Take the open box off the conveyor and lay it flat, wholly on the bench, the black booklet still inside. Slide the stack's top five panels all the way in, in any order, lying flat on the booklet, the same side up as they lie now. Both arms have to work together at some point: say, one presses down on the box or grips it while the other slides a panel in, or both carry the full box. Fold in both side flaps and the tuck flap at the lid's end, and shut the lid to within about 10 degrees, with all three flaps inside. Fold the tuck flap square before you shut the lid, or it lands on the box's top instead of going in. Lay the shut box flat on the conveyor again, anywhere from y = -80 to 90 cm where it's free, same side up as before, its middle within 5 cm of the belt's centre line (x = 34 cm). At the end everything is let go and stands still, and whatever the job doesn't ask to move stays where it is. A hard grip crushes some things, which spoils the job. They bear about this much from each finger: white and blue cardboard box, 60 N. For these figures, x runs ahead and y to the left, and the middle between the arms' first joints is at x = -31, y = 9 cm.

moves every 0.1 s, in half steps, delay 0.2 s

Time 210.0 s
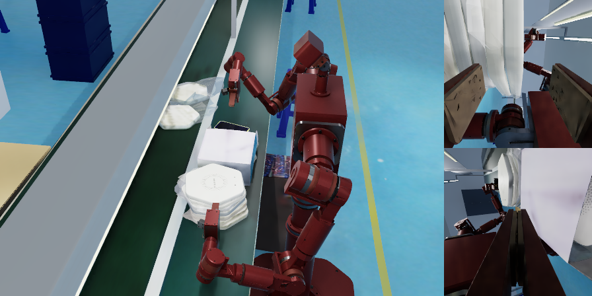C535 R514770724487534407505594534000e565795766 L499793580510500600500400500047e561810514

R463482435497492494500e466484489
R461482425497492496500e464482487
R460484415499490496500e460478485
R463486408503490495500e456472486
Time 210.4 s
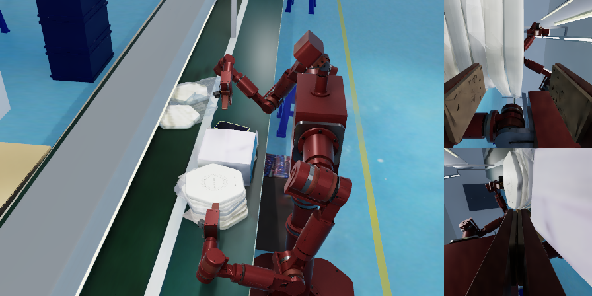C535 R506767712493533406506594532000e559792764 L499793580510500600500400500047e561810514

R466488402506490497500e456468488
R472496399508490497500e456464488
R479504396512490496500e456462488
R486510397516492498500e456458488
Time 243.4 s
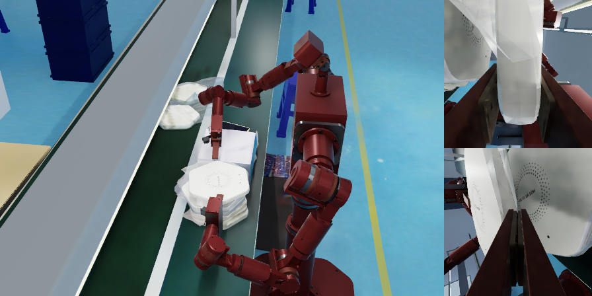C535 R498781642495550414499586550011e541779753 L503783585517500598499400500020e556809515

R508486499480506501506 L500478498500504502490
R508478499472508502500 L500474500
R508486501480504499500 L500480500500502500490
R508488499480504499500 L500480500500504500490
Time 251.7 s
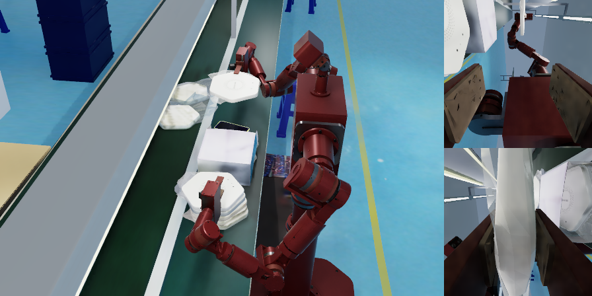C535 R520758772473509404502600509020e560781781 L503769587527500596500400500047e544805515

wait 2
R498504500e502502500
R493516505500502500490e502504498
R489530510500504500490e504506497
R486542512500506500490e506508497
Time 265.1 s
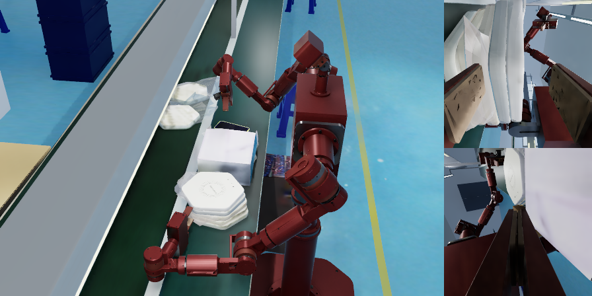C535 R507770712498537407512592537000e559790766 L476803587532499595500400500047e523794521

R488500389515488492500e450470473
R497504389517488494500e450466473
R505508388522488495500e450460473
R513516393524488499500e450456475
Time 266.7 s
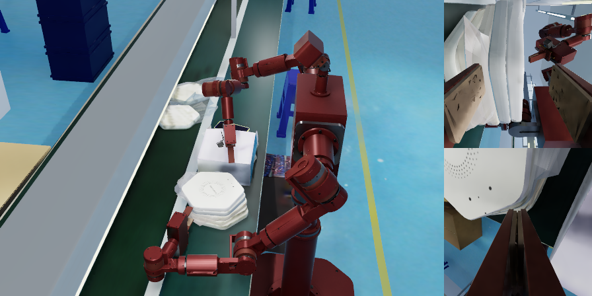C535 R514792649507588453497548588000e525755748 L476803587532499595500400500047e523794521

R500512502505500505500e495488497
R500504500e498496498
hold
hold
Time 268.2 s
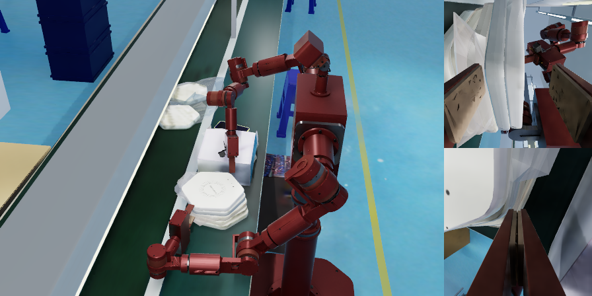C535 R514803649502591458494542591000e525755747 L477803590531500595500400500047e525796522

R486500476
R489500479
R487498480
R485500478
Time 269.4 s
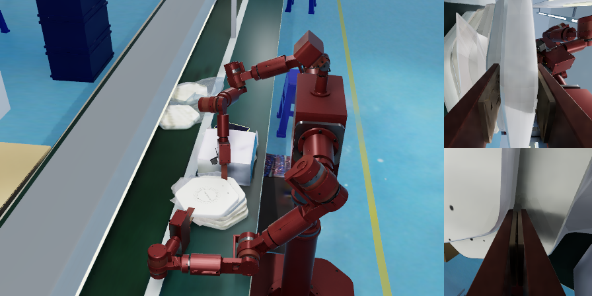C535 R507804638503591458494542591000e522754735 L477803590531500595500400500020e525796522

L500500500500500500481
R505492505 L500492500
R510482513 L500482500
R510480517 L500480500
R510480517 L500482500
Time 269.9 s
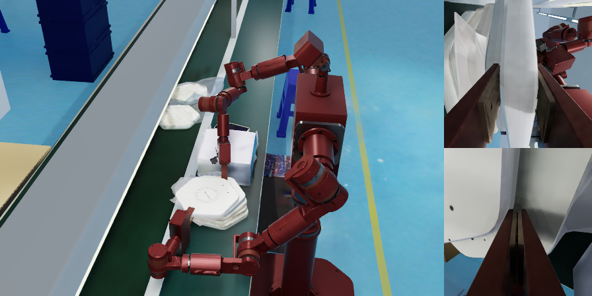C535 R507803638502591458494542591000e522754736 L477802590531500595500400500020e525796522

R508484515 L500484500
R495482511492502499500 L502482500500496500490
R487480506482504501500 L504480499500490500490
R483478506478504501500 L504480499500490500490
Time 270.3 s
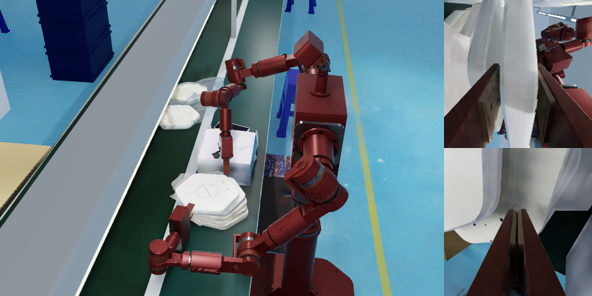C535 R508799641502590457494543590000e522752740 L477798591531500595500400500020e526797522

R487484506484502500500 L504488499500492500490
R487484506484504500500 L502486500500492500490
R485480506480504501500 L504482497500490500490
R483478506480504501500 L504482499500490500490
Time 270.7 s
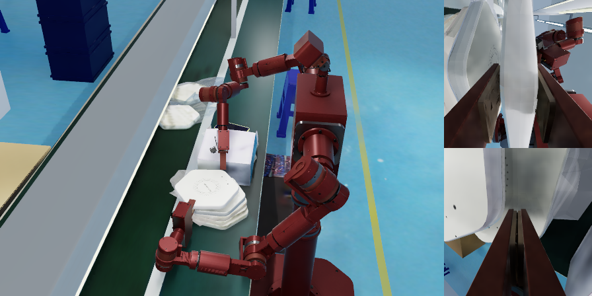C535 R505794643500584445496555584000e525755747 L478794591524500597500400500020e531800521

R488484504484504500500 L502488500500492500490
R489484506484504500500 L502486500500492500490
R485480506480504501500 L504482499500490498490
R483478506480504501500 L504482499500488500490
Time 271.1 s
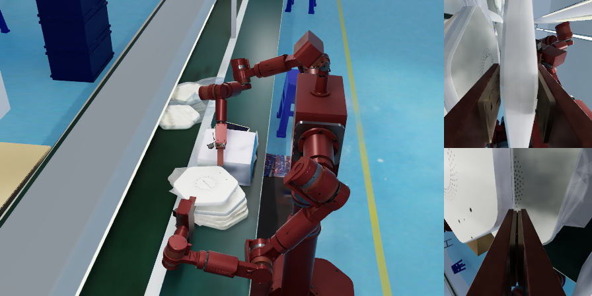C535 R502790643498575434497566575000e529759754 L479790591517500598500400500020e536802520

R489484506484504500500 L502488500500492500490
R486484504484504500500 L502486500500492500490
R484482504480504501500 L504480499500490500490
R483480506478504501500 L504478499500488500490
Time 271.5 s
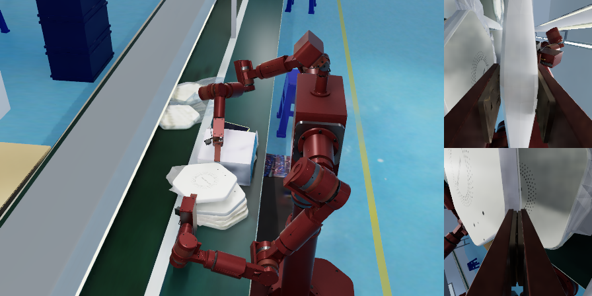C535 R499786644495565424498576565000e533764759 L479787591510500599500400500020e541805519

R489486506484504500500 L502488500500492500490
R486486504484504498540 L504486499500492500490
R482482502478504499540 L504480497500488500490
R482480502476504501524 L504478497500488500490
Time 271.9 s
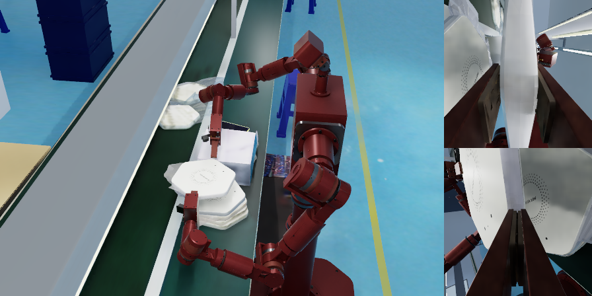C535 R496782645493553416499585553011e538769762 L480783590503501600500400501020e545806519

R480482503476506501506 L504478499500488500490
R480482503474506500500 L504478499500488500490
R482482502476504499500 L504480499500488500490
R482482502476504499500 L504478499500488500490
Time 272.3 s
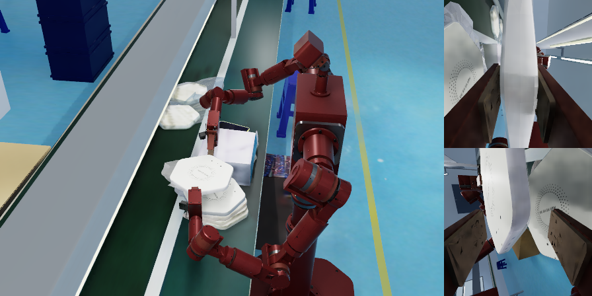C535 R492777645490536407499593537045e544776762 L481778590493501600500400501020e550808519

R480482503474506500500 L504478499502488500490
R482482502476506499500 L502480500502488500490
R482482502476504501500 L504478499500488500490
R480480503474504502500 L504476499500488500490
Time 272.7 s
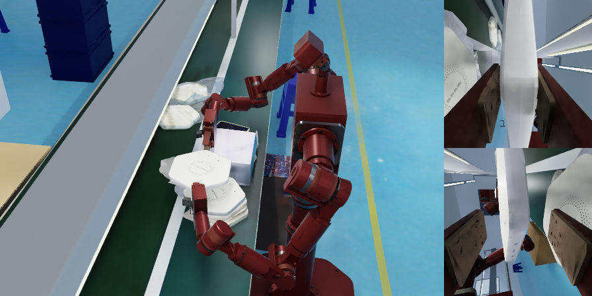C535 R488773646486518403500598519045e549784759 L482774590484500599500400500020e555809519

R482482502476504499500 L504480499500488500490
R490492489488502498500 L502490512500492500490
R499500476 L499498524
R500498474 L500500528
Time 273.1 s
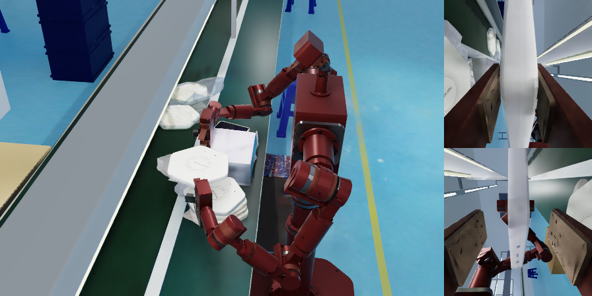C535 R484769646483501402499600501045e553791754 L482769590475500597500400500020e558810520

R501500476 L500500526
R500500484 L501500518
R501500494500500500460 L501500506
R500500498500500500460
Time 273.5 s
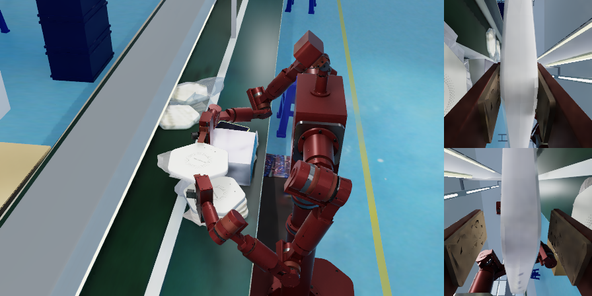C535 R484769641483500402500600500045e553792750 L482769595475500597500400500020e559811523

R500500500500500500480
R502500500500500500481
R502500500500500500481
hold
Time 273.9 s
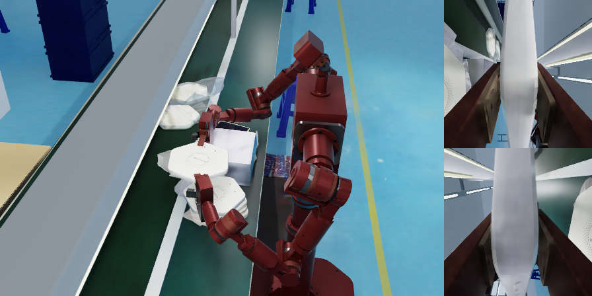C535 R483769641482500402500600500020e553792750 L482769596475500597500400500020e559811524

L500498500500500500528
L500500500500500500528
L500500500500500500513
hold
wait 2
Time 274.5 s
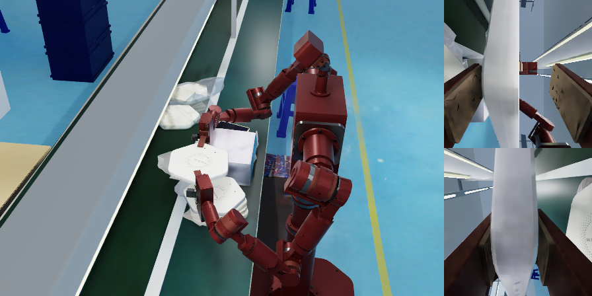C535 R483770641482501402500600502020e553792750 L482769596475500597500400500047e559811524

R501498508 L499500494
R500498516 L498500488
R502500518 L500500486
R502500518 L500500488
R502500516 L501500490
R502498514 L501500490
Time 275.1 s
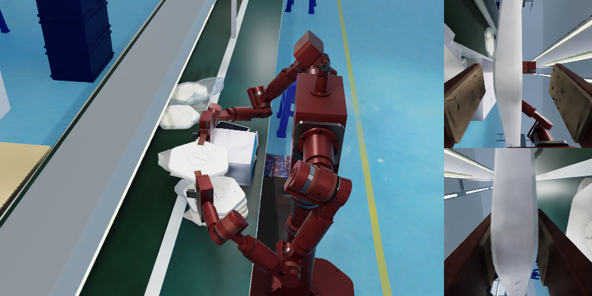C535 R484769644482501402500600501020e553792752 L483768594475499597500400499047e559811523

R502498512 L499502490
R501500508 L499500494
R501498504
R501492504
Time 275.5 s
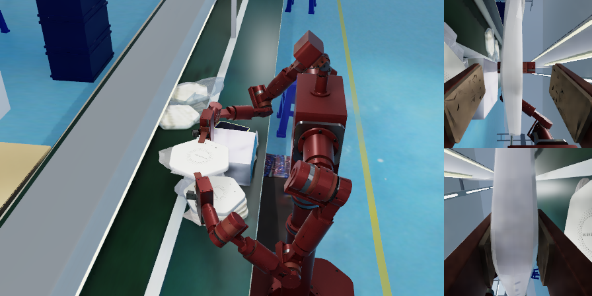C535 R484769646482501402500600501020e554791754 L483768592475499597500400499047e559811522

R500492502
R500494502
R500492502
R500494500
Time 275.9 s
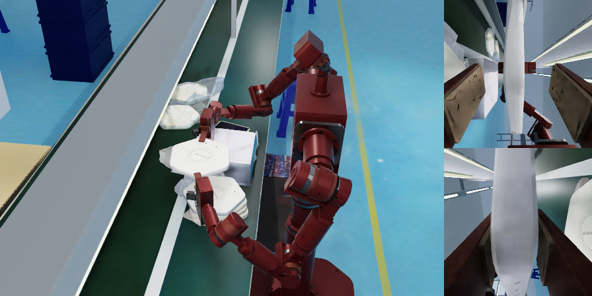C535 R485768647483501402500600501020e554791755 L483768592475499597500400499047e559811522

R500494502
R500494502 Le498498488
R500496502 Le498498488
R500496500
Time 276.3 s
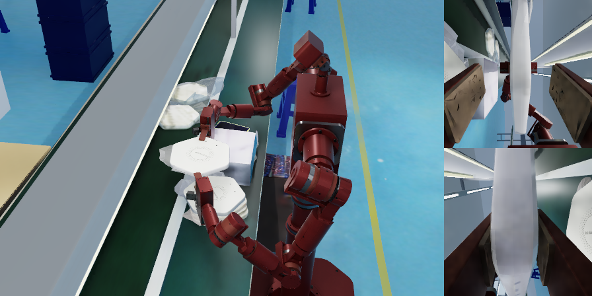C535 R485767647483501402500600501020e554791755 L483768592475499597500400499047e559811521

R500496500
R500496502
R500496502
R498494502
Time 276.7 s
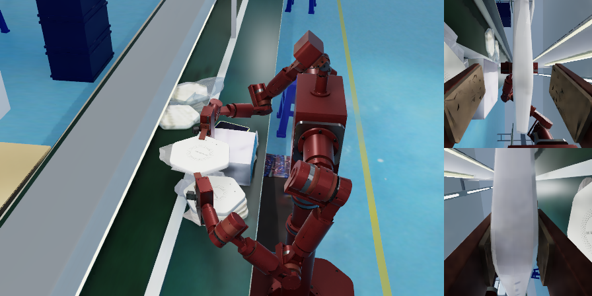C535 R485766648482501402500600501020e553790755 L482768592475499597500400499047e559810520

R500494502
R500496500
R500496500
hold
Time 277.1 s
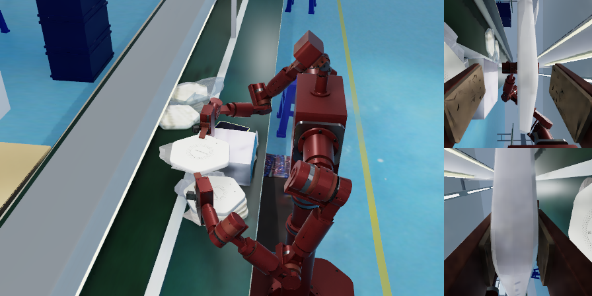C535 R485765648483501402500600501020e553790756 L482768592475499597500400499047e559810520

hold
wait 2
R497502505e502502500
R488504518e502502500
R479506537502504502490e505502503
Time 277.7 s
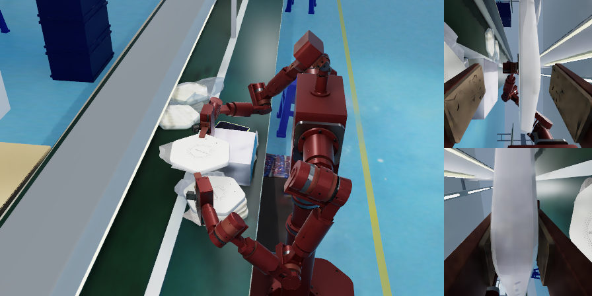C535 R485764648483501402500600501020e553790756 L483768592475499597500400499047e559810520

R470510557504506501490e507504507
R464514576506504501490e505502507
R462516592506506499490e505502509
R463518610506508499490e510504511
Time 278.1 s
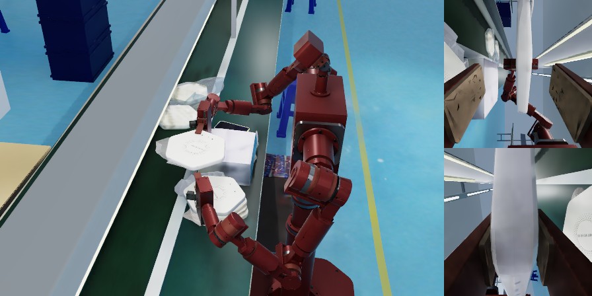C535 R480765658480503402499600503020e554790757 L483768592475499597500400499047e559810520

R471522623508506499490e510504513
R481522636508506497490e508502515
R492520646506506497490e511502519
R506520655504508497490e513502520
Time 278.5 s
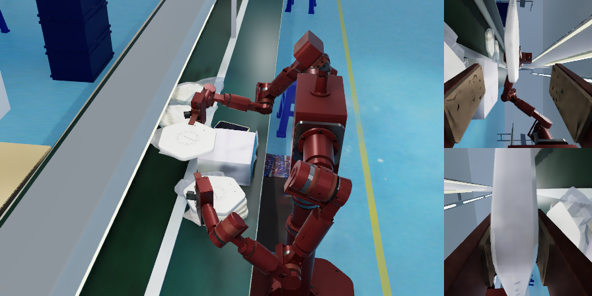C535 R472769683475508403500600509020e555791759 L483768592475499597500400499047e559810520

R522518656503506495490e515502522
R539518652503504495490e514498524
R553512648499504496490e516498526
R568510640e516498526
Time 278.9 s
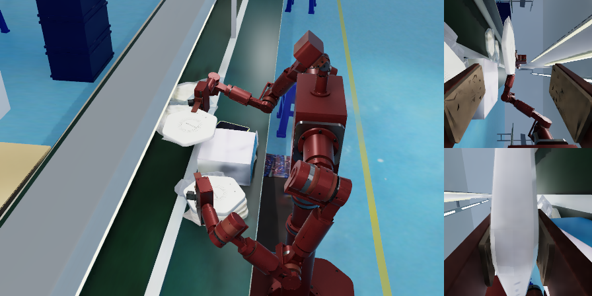C535 R475774716471512405504599512020e558791764 L483768592475499597500400499047e559810520

R581506628498502498490e516498526
R587500619e516496526
R591500604496500503490e516494526
R591498588494498503490e515494524
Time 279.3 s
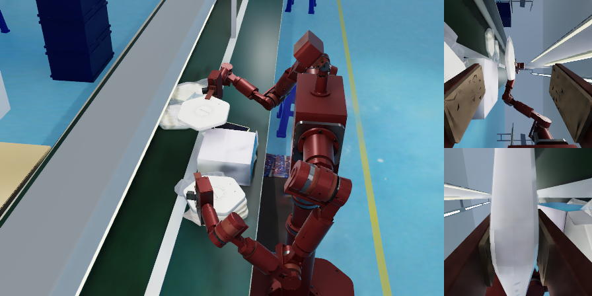C535 R490775746470512405506599511020e561790769 L483768592475499597500400499047e559810520

R589496574494498503490e513494522
R581496561497498505490e513496518
R573496546497498505490e512496516
R559496534e510498513
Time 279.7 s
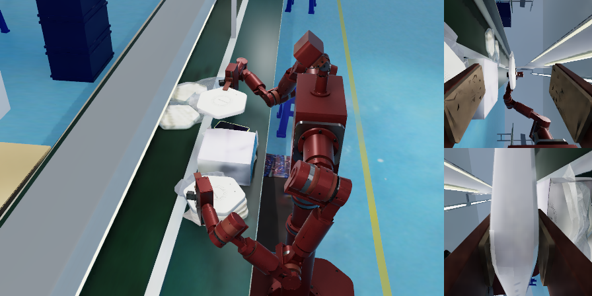C535 R510775764470508405504600507020e564789774 L483768592475499597500400499047e559810520

R544498524499500504490e507498509
R524500513e503498506
R509500505e501498504
hold
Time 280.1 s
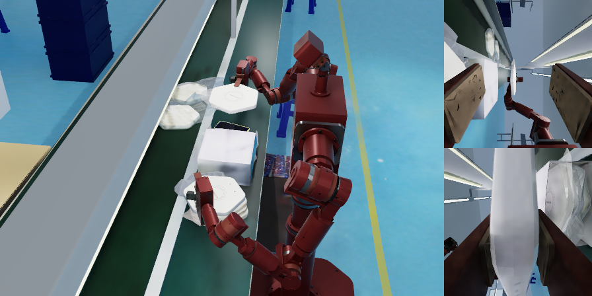C535 R521774771471505404501600505020e566788777 L483768592475499597500400499047e559810520

hold
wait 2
R498508502e503498504
R495530507498498500490e511500509
R493558509e522500513
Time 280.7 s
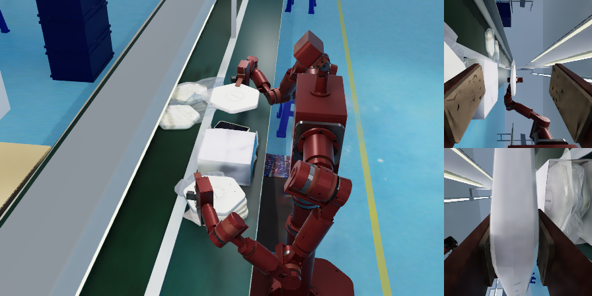C535 R522774771471505404501600505020e567788777 L483768592475499597500400499047e559810520

R495578511e530502514
R504586512e531500516
R511578509e526500513
R511550505502500498490e517500508
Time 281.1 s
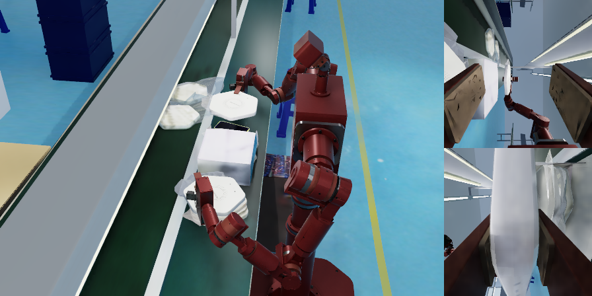C535 R521787774472504404499600504020e571789779 L483768592475499597500400499047e559810520

R504520501e508502501
R500504500
hold
hold
